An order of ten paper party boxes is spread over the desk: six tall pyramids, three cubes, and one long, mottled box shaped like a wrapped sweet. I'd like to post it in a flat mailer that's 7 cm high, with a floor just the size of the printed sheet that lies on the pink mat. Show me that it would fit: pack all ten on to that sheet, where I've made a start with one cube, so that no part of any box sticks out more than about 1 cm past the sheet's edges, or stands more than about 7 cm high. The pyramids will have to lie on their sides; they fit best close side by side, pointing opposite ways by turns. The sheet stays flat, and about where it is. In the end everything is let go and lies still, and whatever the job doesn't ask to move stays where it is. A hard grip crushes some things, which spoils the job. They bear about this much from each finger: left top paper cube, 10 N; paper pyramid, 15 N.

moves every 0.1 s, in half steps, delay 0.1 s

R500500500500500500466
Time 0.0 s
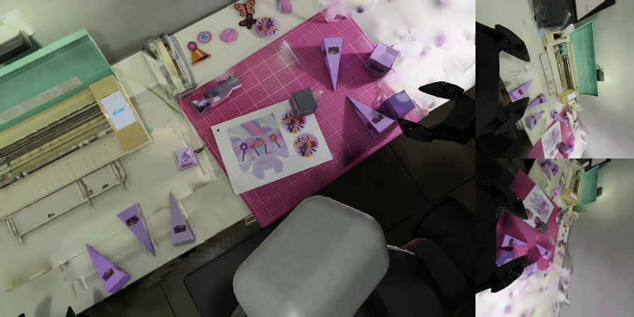C578 R596726335438559551564501577093e618704222 L401726223489561579599500514093e486704147

R500500500500500500466
R500500500500500500471
R500500500500500500487
hold
hold
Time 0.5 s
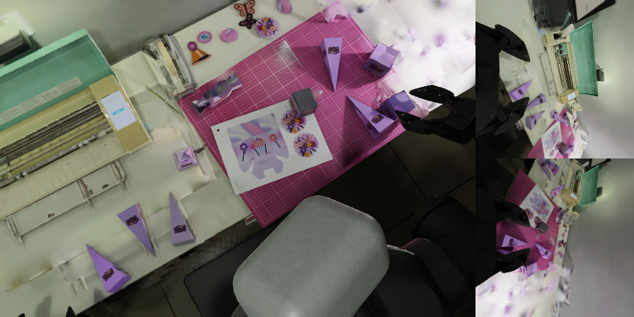C578 R596726335438559551564501577059e617704223 L401726223489561579599500514093e486704147

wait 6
R495504502e499502502
R478512509500496504500e494508508
R452524517499492506500e489514519
R428536526500488509500e482522529
R400542528501482512500e476526537
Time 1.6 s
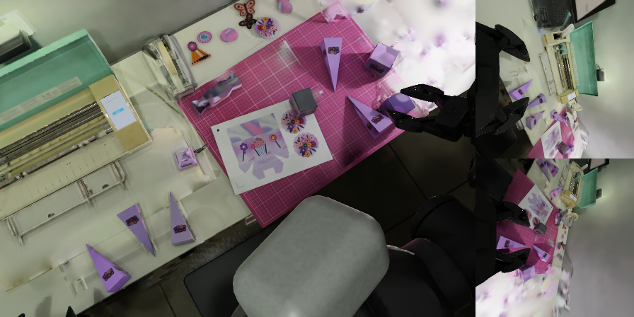C578 R590730337434557549561503579059e616706225 L401726223489561579599500514093e486704147

R375550530499480515500e472528546
R352550528500476513500e466530553
R331550520501470512500e462530557
R312546509501466512500e459528563
R301542495503464508500e457524564
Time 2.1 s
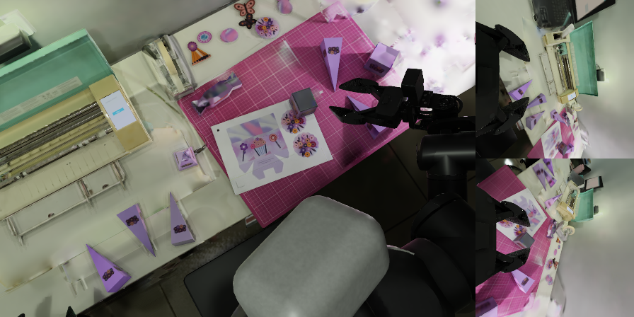C578 R560741343422550536546507589059e609713235 L401726223489561579599500514093e486704147

R296536479506460505500e452520564
R296532463507458503500e452516564
R305530450508458502500e454512565
R318526436510456498500e456508561
R340526427513458495500e457504555
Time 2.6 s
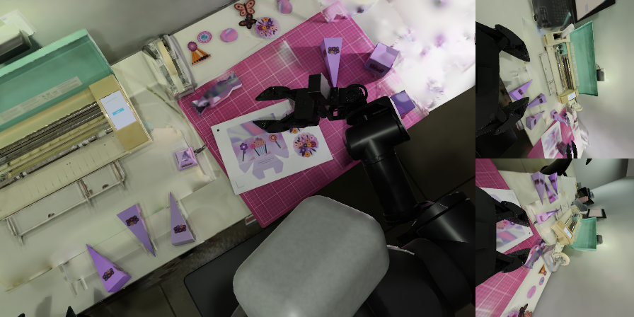C578 R506752336412546507509503600059e596717252 L401726223489561579599500514093e486704147

R361524424516462494500e462500548
R386526424514464493500e467498542
R408524432512468494500e470496539
R431520445512476494500e477496531
R455518459509482495500e485496522
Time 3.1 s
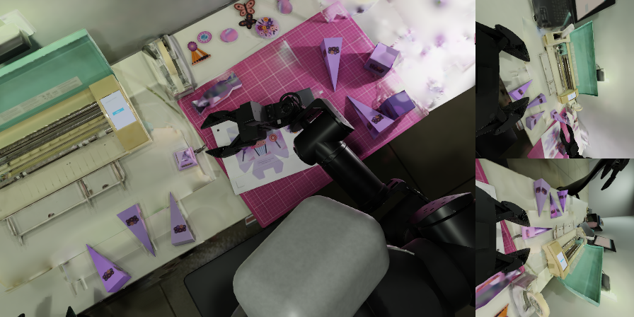C578 R475758318415551486478491597059e588718263 L401726223489561579599500514093e486704147

R475510473505488498500e491498514
R493506492e497498505
hold
hold
hold
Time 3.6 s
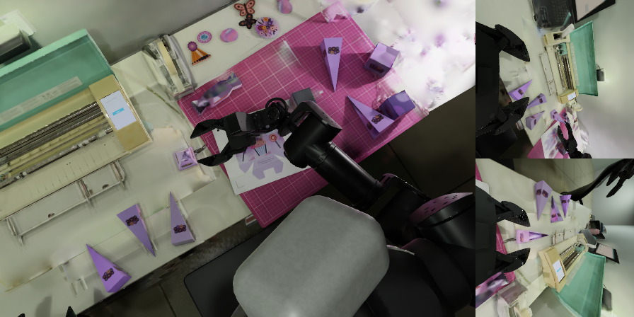C578 R471760313417552482472488595059e586717265 L401726223489561579599500514093e486704147

hold
R496510498503506499500
R495518496503512499500
R491524487499508502500e516498503
R487526490e516494523
R491530496
R485524495
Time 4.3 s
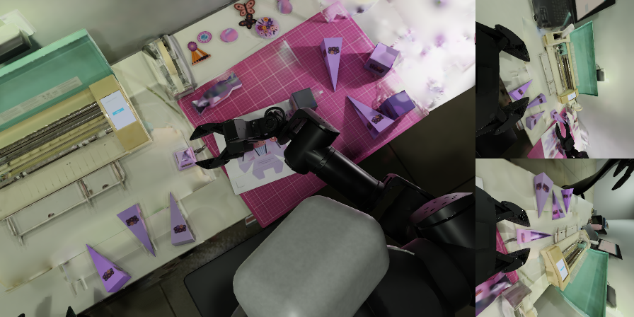C578 R469765313416552487477487596059e588717266 L401726223489561579599500514093e486704147

R483524494
R483524494e500492529
R485526495e502492534
R495520497
R491516496499498497495
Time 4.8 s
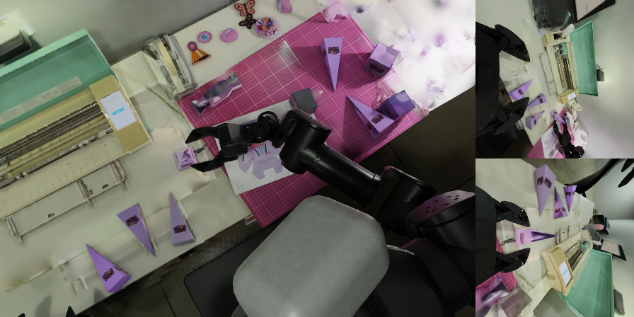C578 R465771312416552487477487596059e587716270 L401726223489561579599500514093e486704147

R487518498500500500495
R486514496500500500494e498494519
R492512494498500499494e503492521
R497506501500498500494
R500502500500498500494
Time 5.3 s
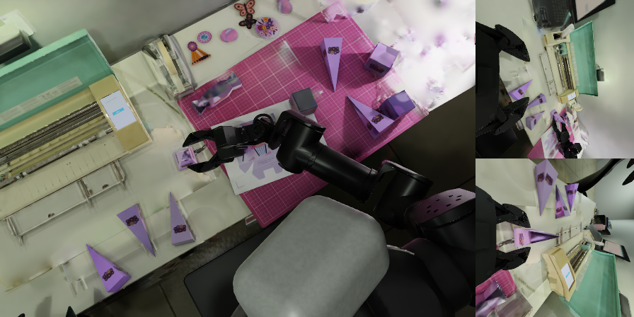C578 R463775312416553487477487596052e586715273 L401726223489561579599500514093e486704147

R500500500500500500494
R501500498500500500494
R499500497500500500494
R499500497500500500494
R501500498500500500494
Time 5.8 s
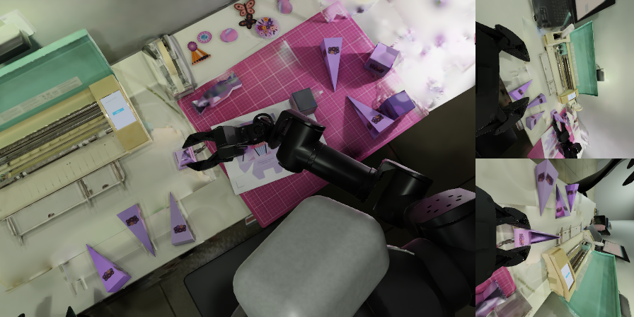C578 R463775312416553487477487596044e586715274 L401726223489561579599500514093e486704147

R501500498500500500495
R500502500500500500495
R500482500500500500507
R500460500
R500430500
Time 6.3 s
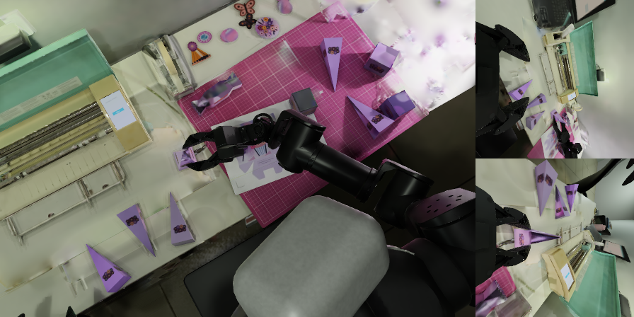C578 R463773312416553487477487596043e587715274 L401726223489561579599500514093e486704147

R501416503
R498408504e520492518
R496410503e517490521
R496444503
R496476498
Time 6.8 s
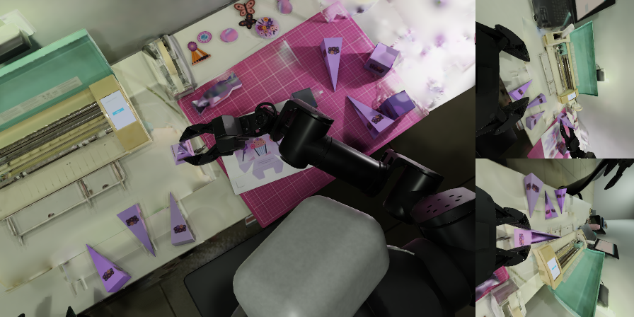C578 R463754312416553487477487596043e591713276 L401726223489561579599500514093e486704147

hold
hold
hold
R502500501503498499500e501500503
R504504500508496497500e505498504
R511508496517490492500e506496510
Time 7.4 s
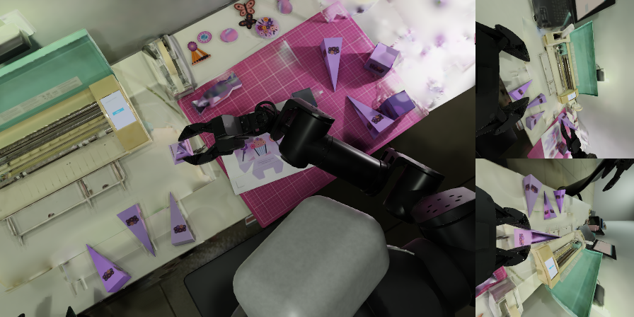C578 R464753312417553487476486596043e592713277 L401726223489561579599500514093e486704147

R517512492525484490500e511492514
R521516492533480487500e516490518
R529522494539476483500e518488522
R535524492542472480500e522484524
R543526494547468476500e525482527
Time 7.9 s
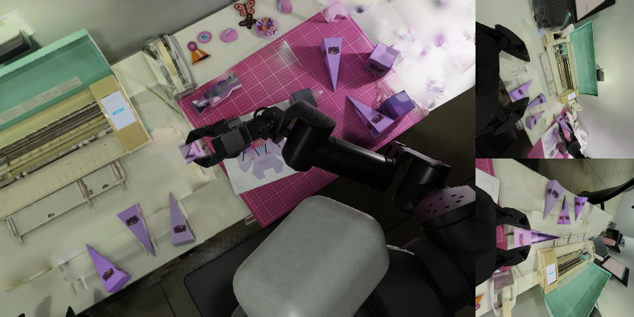C578 R470758311426567491458465584043e596711280 L401726223489561579599500514093e486704147

R548526496550466473500e527480528
R555526501552464474500e529478527
R563526503553464472500e535474525
R571524509555464468500e535472525
R570518511555464468500e535470525
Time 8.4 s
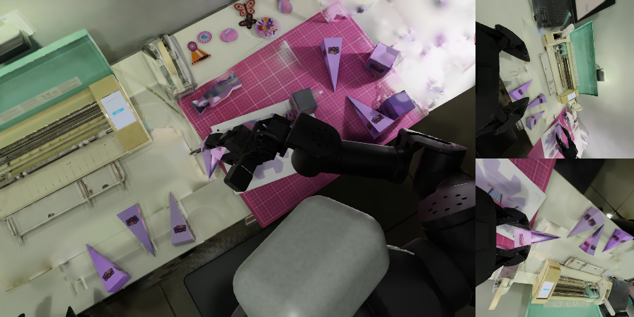C578 R485765313446584508426448544043e603705287 L401726223489561579599500514093e486704147

R571512518554466470500e535470523
R573506519554466470500e536468522
R574498522552468469500e534468521
R569492522547472471500e534468518
R565486522545476475500e531468515
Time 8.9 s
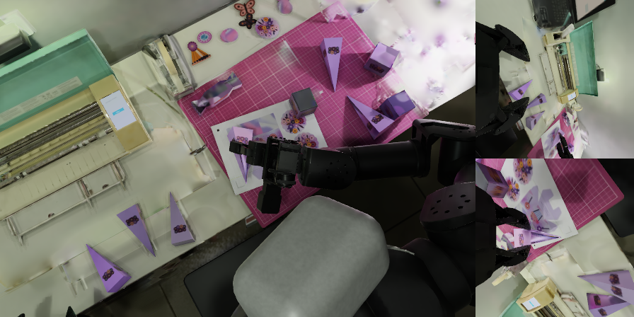C578 R504766319464585538407463495043e612697292 L401726223489561579599500514093e486704147

R559482521542478476500e529470514
R552480516537478478500e526472510
R545476517533482482500e524474509
R541478513529486485500e521476508
R530482507523490489500e515482505
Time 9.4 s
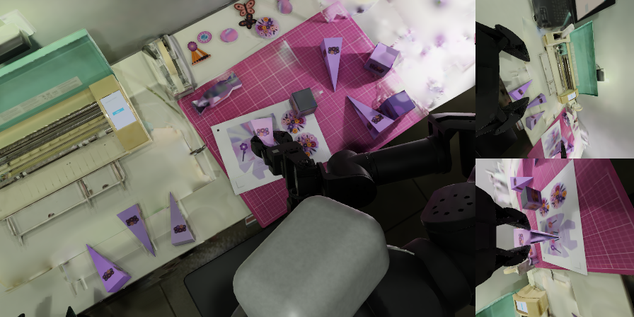C578 R518760325471574561406488469043e619690295 L401726223489561579599500514093e486704147

R520486505515492492500e512488503
R512492503509494495500e508492502
R505496503e504496502
hold
hold
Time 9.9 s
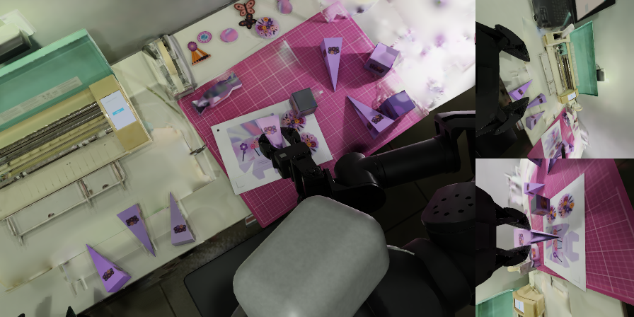C578 R522758326471569566407496464043e622688296 L401726223489561579599500514093e486704147

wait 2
R497508501
R496516498
R497526496
R500532496
R502534496
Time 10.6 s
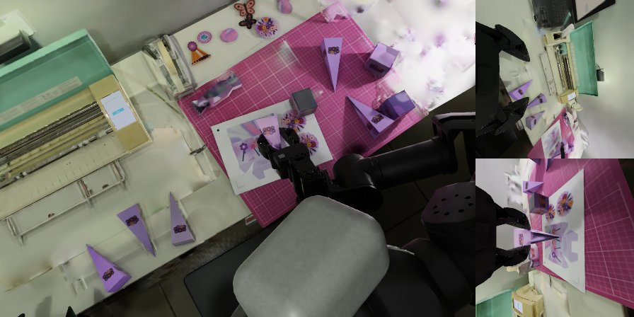C578 R522761326471568567407496464043e621689295 L401726223489561579599500514093e486704147

R500534496
R500526496
R501526498
R499530497
R500534496
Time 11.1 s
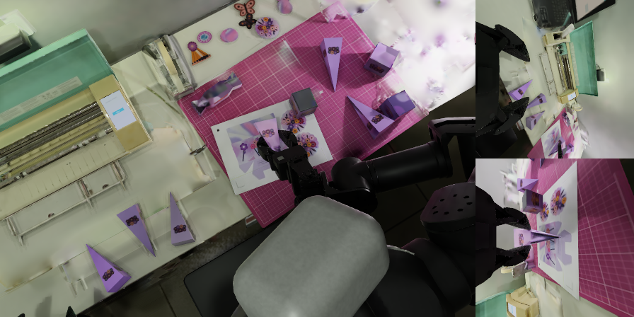C578 R522767326471568567407496464043e620692294 L401726223489561579599500514093e486704147

R500534496
R502526496
R502526496
R500528496
R500524496
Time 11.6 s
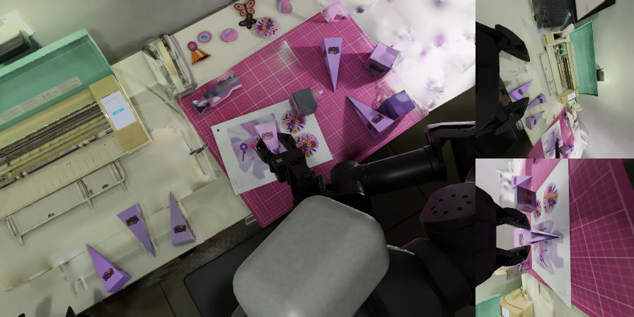C578 R522774326471568567407496464043e618694292 L401726223489561579599500514093e486704147

R500516496
R499508497500498500514
R499504497500498500509
R501502498500500500506
hold
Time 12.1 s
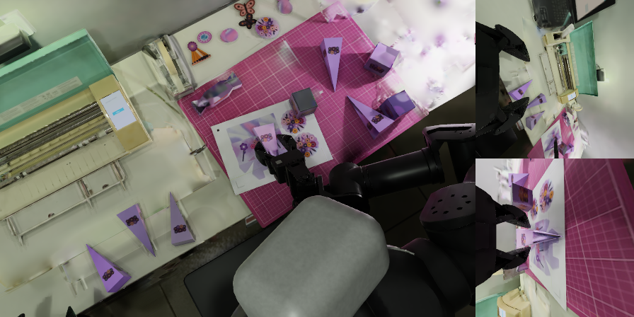C578 R521776326470568567407496463052e618695292 L401726223489561579599500514093e486704147

R504484497
R503464499
R499430502
R496404505
R492392507
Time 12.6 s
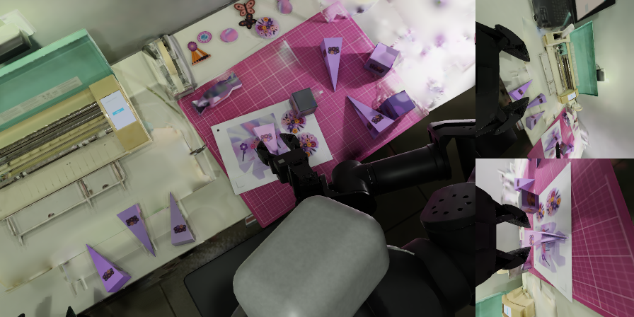C578 R523768325471569566407496463052e620692293 L401726223489561579599500514093e486704147

R493394506
R495434506
R495474506
R499496502
R499496502
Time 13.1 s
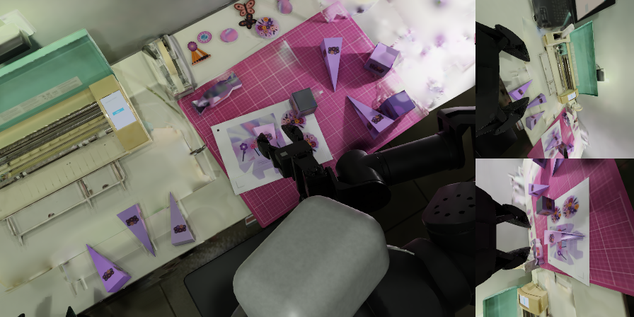C578 R522752326470569566407496463052e623685297 L401726223489561579599500514093e486704147

R499496502
R498498504
R498498504
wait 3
R503504504498498499500e501494503
R508514517498498495500e501486512
R521528536498496490500e501474522
R533538556495496487500e502460528
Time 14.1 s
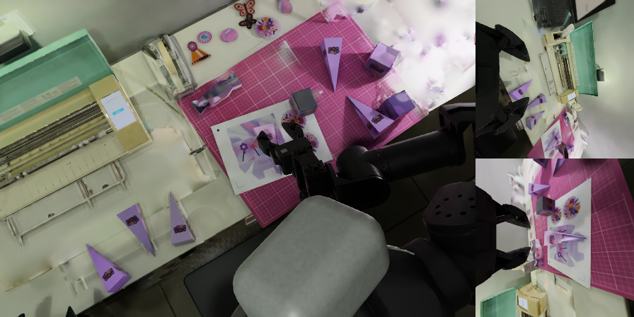C578 R522753327471570566407497463052e623684298 L401726223489561579599500514093e486704147

R554542578494500484500e505448531
R568536599496504485500e507440532
R588528614496510485500e511434529
R601516623495516487500e514432522
R608502626494520493500e518434513
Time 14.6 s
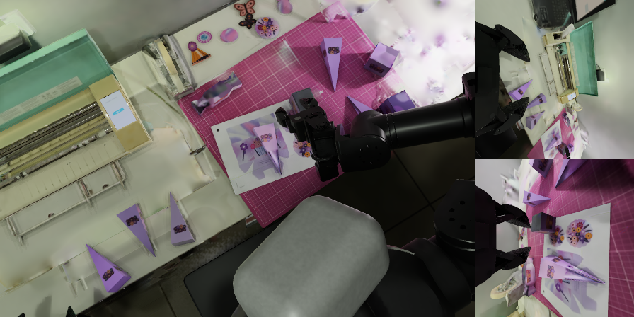C578 R539763350482577561406506465052e625670306 L401726223489561579599500514093e486704147

R610488623495524497500e522438506
R610478614495528502500e522446499
R598472597497526505500e520454494
R584472580499522506500e519464493
R562478556499518506500e514474493
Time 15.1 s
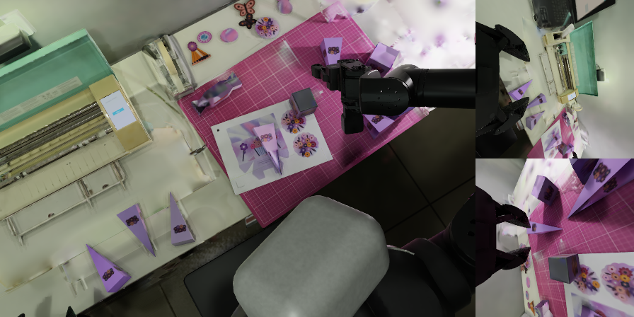C578 R564760377493581559401503485052e629656307 L401726223489561579599500514093e486704147

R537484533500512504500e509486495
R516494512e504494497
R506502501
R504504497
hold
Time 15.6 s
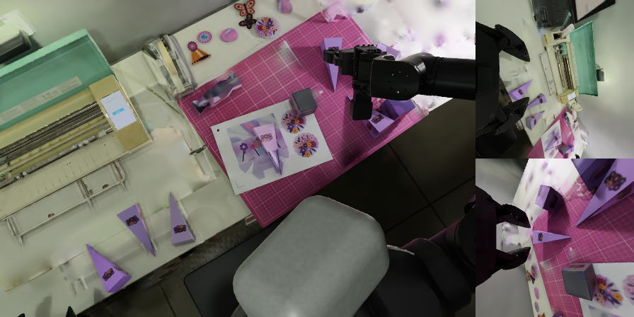C578 R571757383495581559400500492052e631653306 L401726223489561579599500514093e486704147

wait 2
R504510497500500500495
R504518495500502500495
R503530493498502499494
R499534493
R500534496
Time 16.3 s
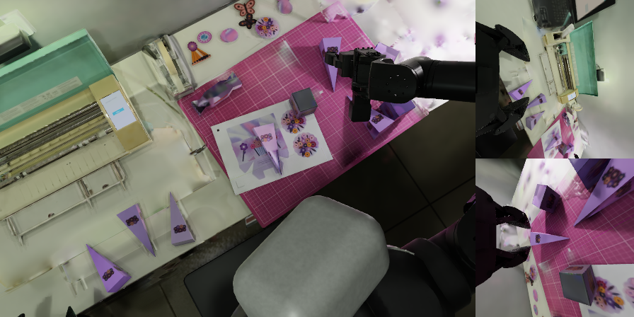C578 R571761383496581559400499494047e630654307 L401726223489561579599500514093e486704147

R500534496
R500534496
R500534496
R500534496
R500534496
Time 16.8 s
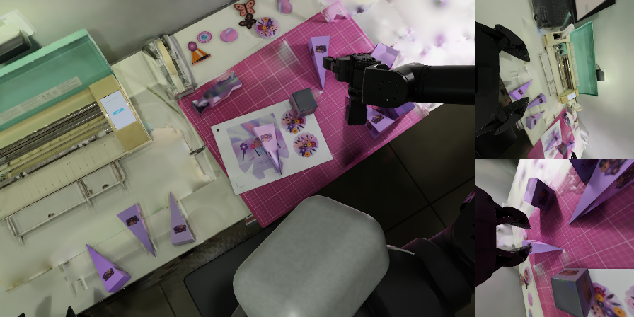C578 R571768383496581559400499494046e627657309 L401726223489561579599500514093e486704147

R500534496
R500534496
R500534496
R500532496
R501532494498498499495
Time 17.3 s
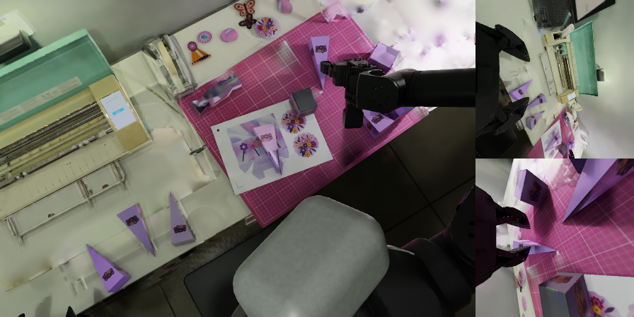C578 R571775383496581559400499494046e623661310 L401726223489561579599500514093e486704147

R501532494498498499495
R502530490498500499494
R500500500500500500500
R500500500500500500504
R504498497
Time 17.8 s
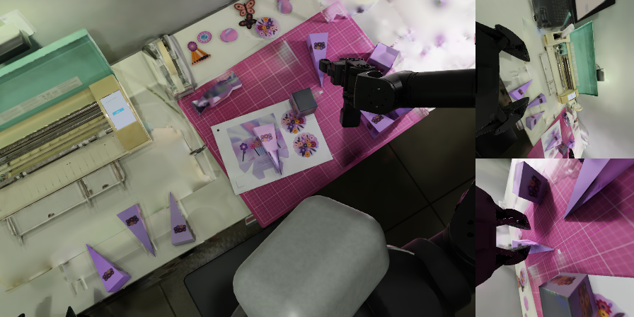C578 R570776386494579561400497494041e622662311 L401726223489561579599500514093e486704147

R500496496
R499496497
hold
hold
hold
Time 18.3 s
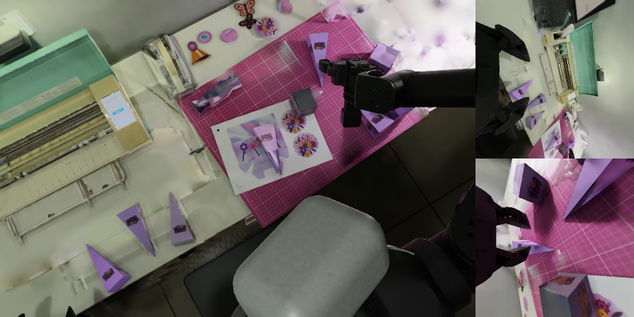C578 R570776385494579561400498494045e623661310 L401726223489561579599500514093e486704147

hold
R500480500
R500460500498498499500
R481450507
R462448511500498500500
R464468505
R478484505
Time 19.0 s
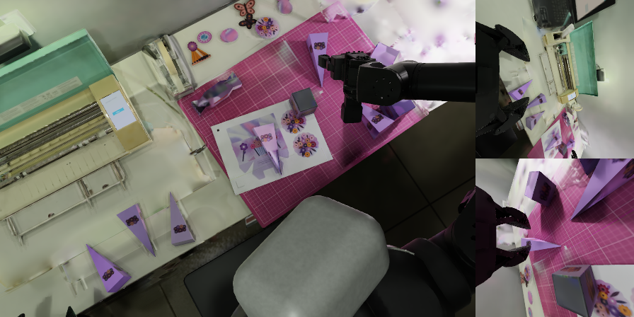C578 R567767385495580559400499493045e625658310 L401726223489561579599500514093e486704147

R487496500498498499500
R487496500
R487494505
R489496504
R488496501
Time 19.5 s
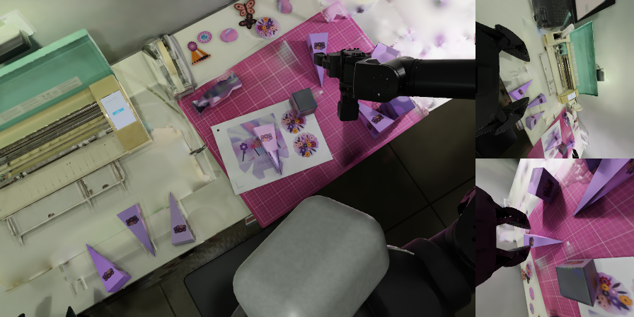C578 R565766385495581559400499492045e624657311 L401726223489561579599500514093e486704147

R488496501
R488494503
R486494502
R488496503500498500500
R488496501
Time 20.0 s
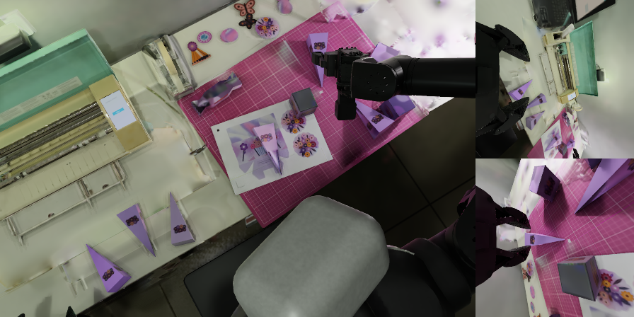C578 R563765386495581559400500492045e623657311 L401726223489561579599500514093e486704147

R488494503
R490496502
R493498501
hold
hold
